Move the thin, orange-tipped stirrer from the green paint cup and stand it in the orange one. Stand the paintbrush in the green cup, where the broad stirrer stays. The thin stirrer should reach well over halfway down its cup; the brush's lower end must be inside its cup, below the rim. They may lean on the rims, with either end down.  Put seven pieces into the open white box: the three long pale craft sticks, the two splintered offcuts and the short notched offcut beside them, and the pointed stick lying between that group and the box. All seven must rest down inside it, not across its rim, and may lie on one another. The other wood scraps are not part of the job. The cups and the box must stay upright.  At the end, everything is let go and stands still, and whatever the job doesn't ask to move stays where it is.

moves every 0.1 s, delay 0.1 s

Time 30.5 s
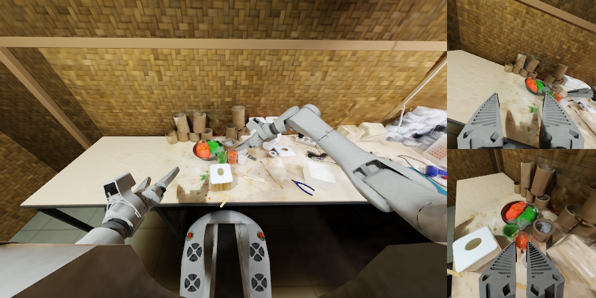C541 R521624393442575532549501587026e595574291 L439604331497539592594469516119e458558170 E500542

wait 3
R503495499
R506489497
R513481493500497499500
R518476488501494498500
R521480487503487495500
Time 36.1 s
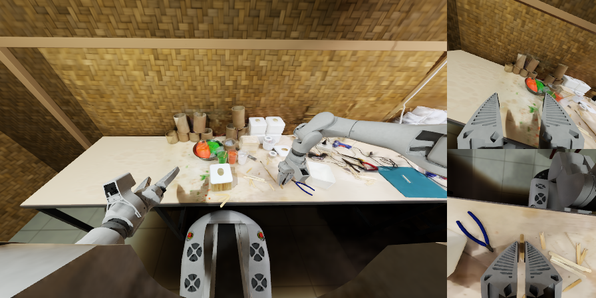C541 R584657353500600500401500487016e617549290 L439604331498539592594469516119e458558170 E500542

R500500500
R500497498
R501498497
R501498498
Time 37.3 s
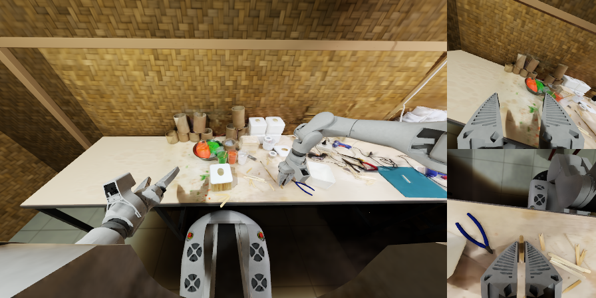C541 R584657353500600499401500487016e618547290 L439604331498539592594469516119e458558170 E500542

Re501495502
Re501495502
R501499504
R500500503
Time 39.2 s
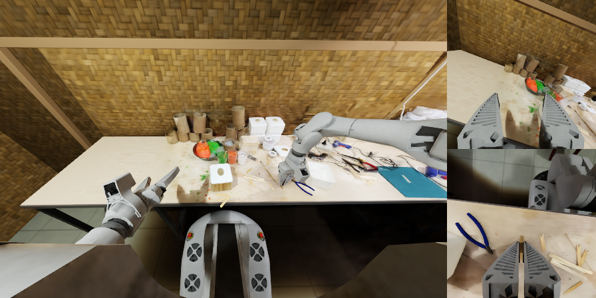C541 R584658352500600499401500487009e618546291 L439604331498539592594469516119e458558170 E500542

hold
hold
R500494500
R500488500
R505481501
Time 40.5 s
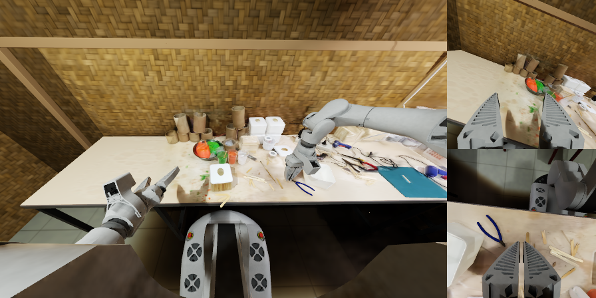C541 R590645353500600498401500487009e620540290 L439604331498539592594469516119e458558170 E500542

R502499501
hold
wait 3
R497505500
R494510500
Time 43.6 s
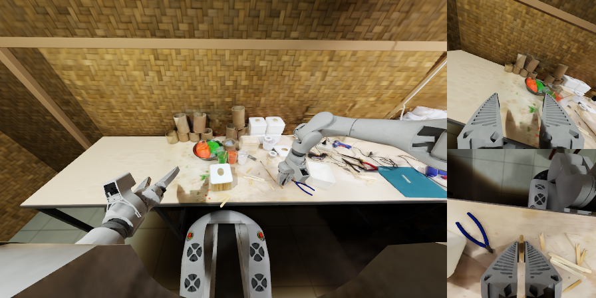C541 R584657353500600499401500487016e618546291 L439604331498539592594469516119e458558170 E500542

hold
Re501494501
R500501500e502493501
R500500502
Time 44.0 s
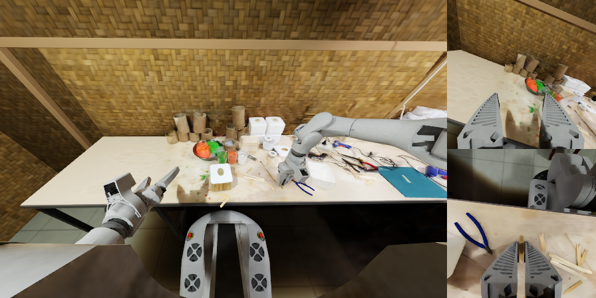C541 R584658353500600499401500487016e618545291 L439604331498539592594469516119e458558170 E500542

R500500501500499500493
R500500501500499500493
hold
hold
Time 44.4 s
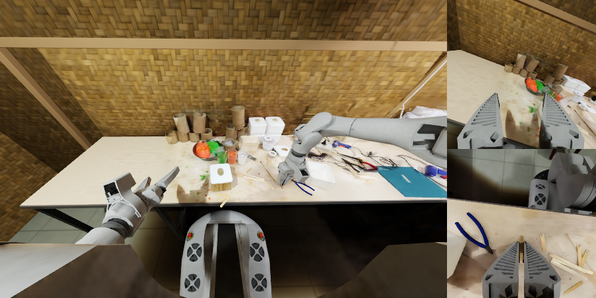C541 R584658353500600499401500487009e618544291 L439604331498539592594469516119e458558170 E500542

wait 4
R499494500
R499488500
R503480501
R508475501
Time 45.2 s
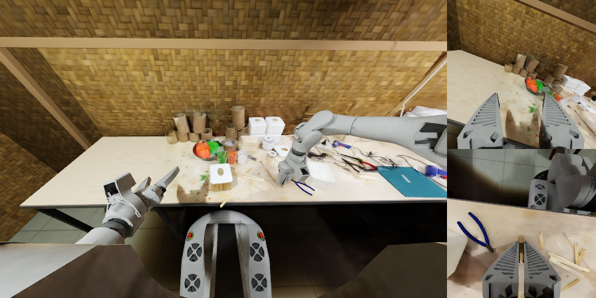C541 R584655353500600499401500486009e618543291 L439604331498539592594469516119e458558170 E500542

R516474503
R521475505
R514484505
R506493503
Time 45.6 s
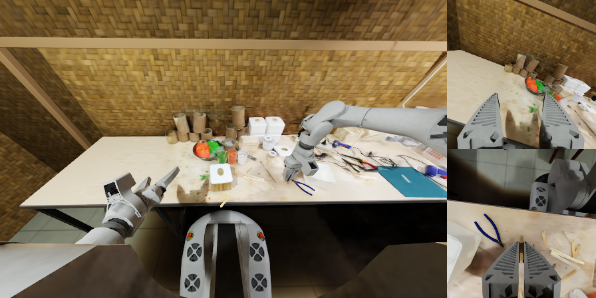C541 R589647353500600499401500486009e620540290 L439604331498539592594469516119e458558170 E500542

R502497502
R501497502
R501497502
R501498502
R501499501
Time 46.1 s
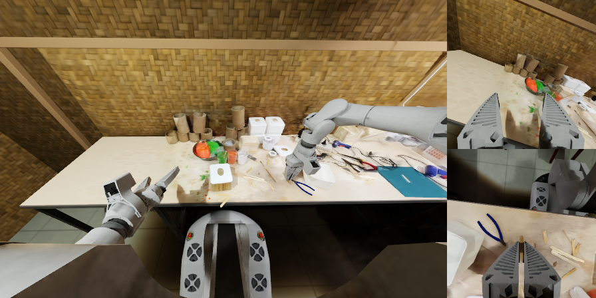C541 R590646354500600499401500486009e620539290 L439604331498539592594469516119e458558170 E500542

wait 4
R505496501
R509493501
R522484504
R533477505
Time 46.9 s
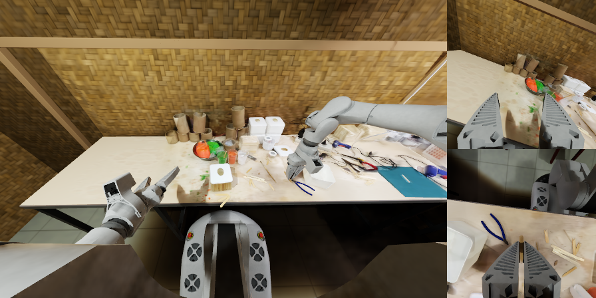C541 R593643354500600499401500486009e621538290 L439604331498539592594469516119e458558170 E500542

R549473507500499500500
R560474507
R563482507500499500500
R563483516
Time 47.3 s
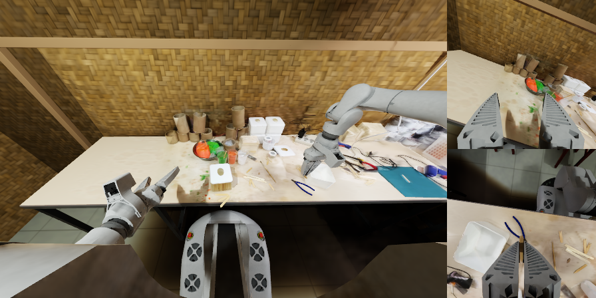C541 R613636356501600498401500484009e622532289 L439604331498539592594469516119e458558170 E500542

R556496513501499501500e500487503
R548509506e498492504
R529521512
R511534511
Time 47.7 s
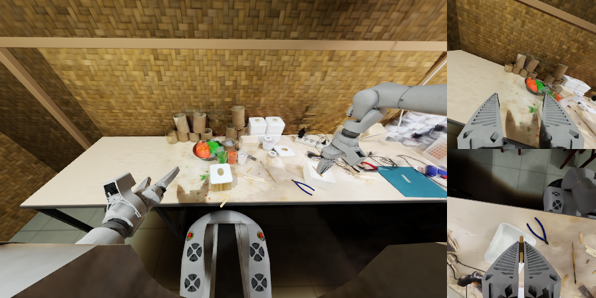C541 R634637360500600500401500484009e622529290 L439604331498539592594469516119e458558170 E500542

R502542502
R499541497
R497530498
R498520499
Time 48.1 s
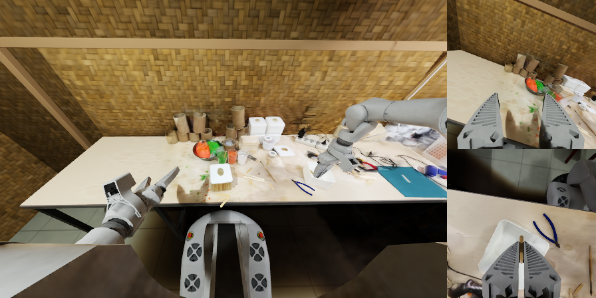C541 R635649360500600500401500483009e620534292 L439604331498539592594469516119e458558170 E500542

R497511500500499500518
R496506500500499501518
R496503501501500501511
R498502501
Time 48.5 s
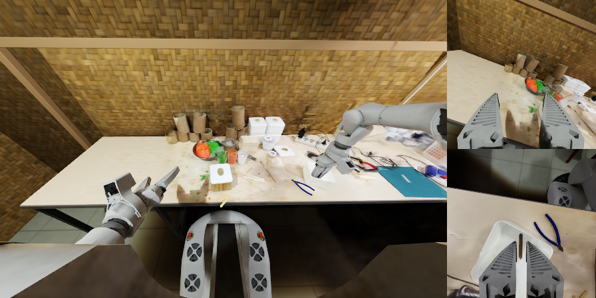C541 R635653360500600499402500483026e619535293 L439604331498539592594469516119e458558170 E500542

R498502500
R498502501
R498502501
R498501500
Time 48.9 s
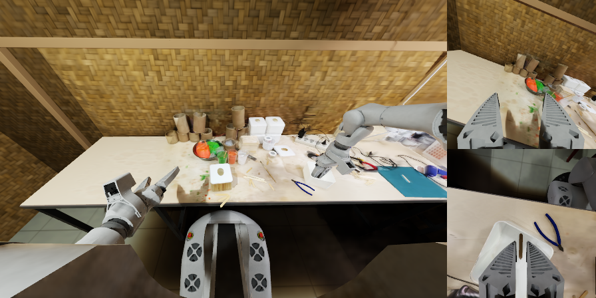C541 R635653360500600500401500483027e620536292 L439604331498539592594469516119e458558170 E500542

hold
hold
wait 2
R500495500
R500489500
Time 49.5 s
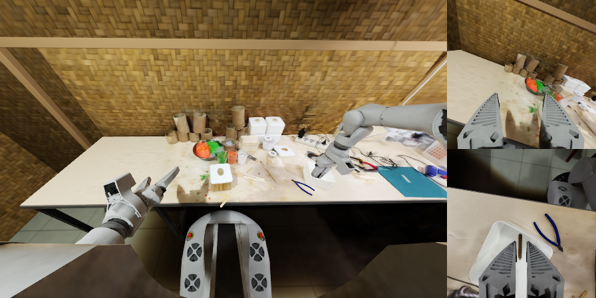C541 R634653360500600500402500483027e620535292 L439604331498539592594469516119e458558170 E500542

R501475500
R502464500
R499459500
R496459498
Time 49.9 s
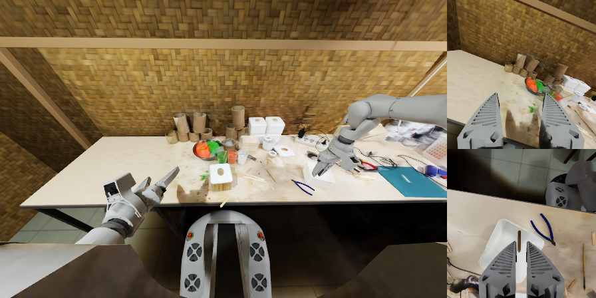C541 R633641360499600500402499483027e622530291 L439604331498539592594469516119e458558170 E500542

R483471496499498499500
R469482495e504485496
R451495490500497500500e504490496
R444498492501496499500
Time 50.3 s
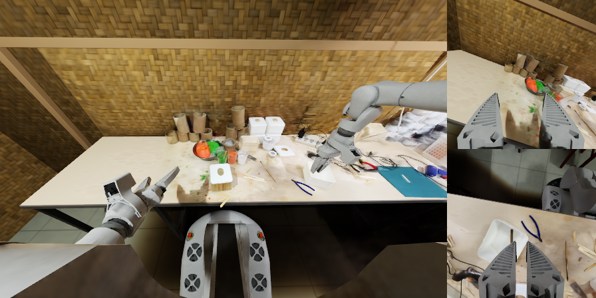C541 R621634358500600500402500481027e623526289 L439604331498539592594469516119e458558170 E500542

R439510489500495500490
R438520488499496500490
R438528488499496499495
R440532488500496499500
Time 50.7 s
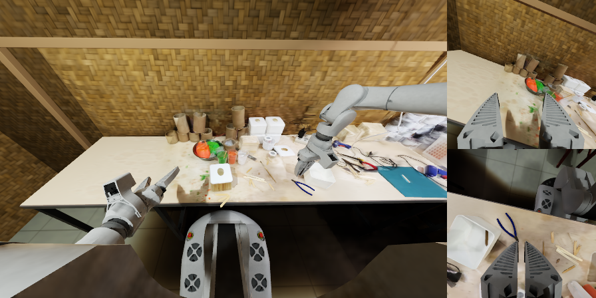C541 R595640354500600500403500476016e622527290 L439604331498539592594469516119e458558170 E500542

R447530489500496500500
R453528489499497500500
R463524491
R469521492499497499500
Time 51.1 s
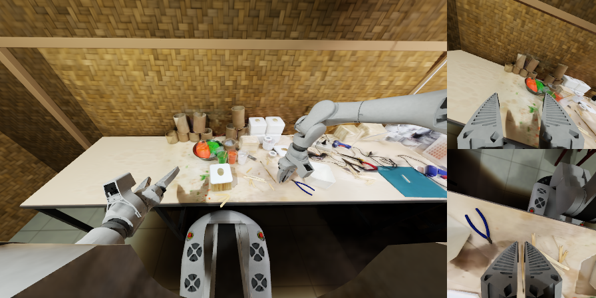C541 R576650351500600500404500473016e619530295 L439604331498539592594469516119e458558170 E500542

R480515494
R487510495
R495505497
R499503497
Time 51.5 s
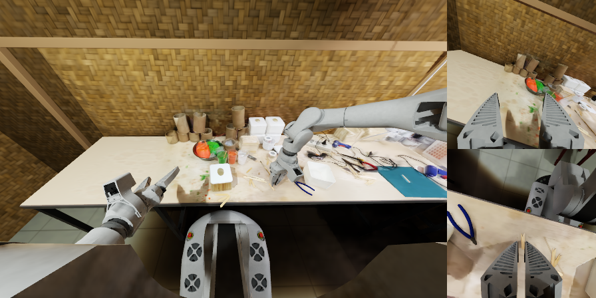C541 R571653350500600500404500471016e616531297 L439604331498539592594469516119e458558170 E500542

R500502498
R501502498
R501502498
R501502498
R500502499
hold
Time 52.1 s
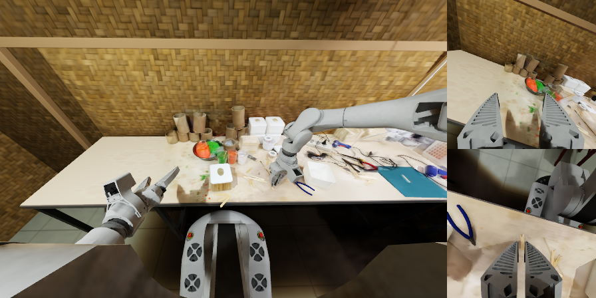C541 R571654349500600500404500471016e616532298 L439604331498539592594469516119e458558170 E500542

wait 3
R500505500
R500509500
R500509500
R500507500
R501504501
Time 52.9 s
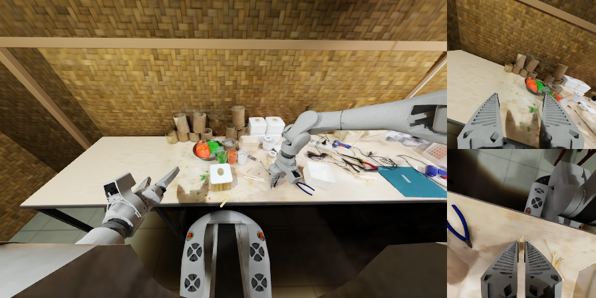C541 R570656349500600499404500471016e616533298 L439604331498539592594469516119e458558170 E500542

R501503501
R501502501
R501502501
R501502502
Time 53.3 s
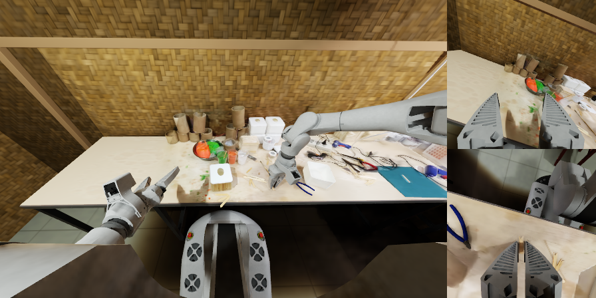C541 R570657348500600499404500471016e616533298 L439604331498539592594469516119e458558170 E500542

R501502502
hold
hold
R500500501500500500493
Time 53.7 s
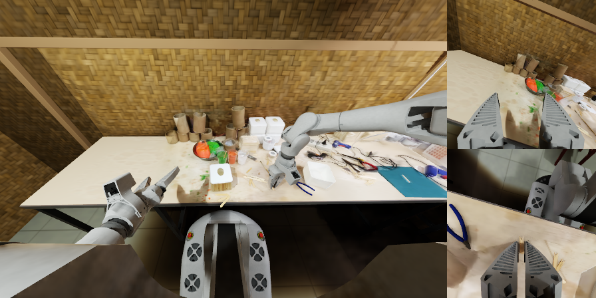C541 R570658349500600499404500471016e615533298 L439604331498539592594469516119e458558170 E500542

R500500501500500500493
hold
hold
hold
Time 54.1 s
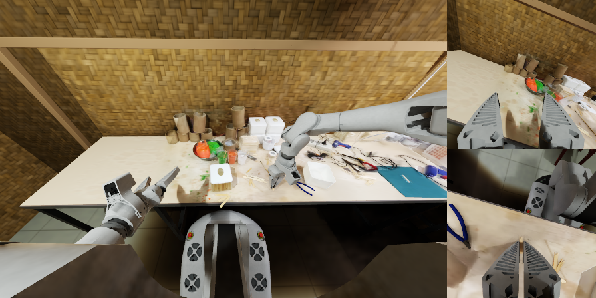C541 R570658349500600499404500471008e616533298 L439604331498539592594469516119e458558170 E500542

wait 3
R500495500
R500489500
R504480500
R507474500
R514474502
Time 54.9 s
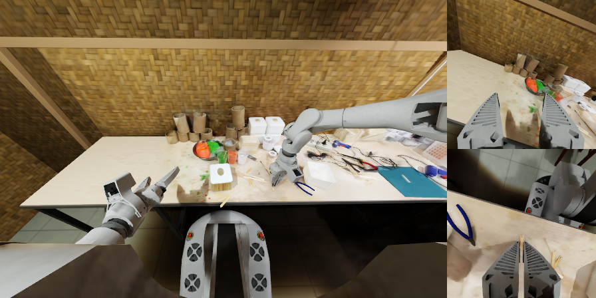C541 R572651349501600500404500471008e617531297 L439604331498539592594469516119e458558170 E500542

R520476503
R514485502
R506493503
R501498501
